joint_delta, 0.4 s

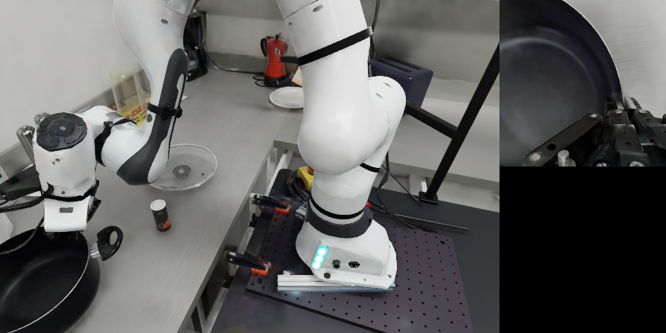R joints -21 30 36 -128 -82 156 -86, -179 552 124, 6 37 -93, 99 -16 0, 4. Camera -485 25 682, 74 25 -62, 32 -95 0

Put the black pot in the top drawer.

R467416536456567514447496
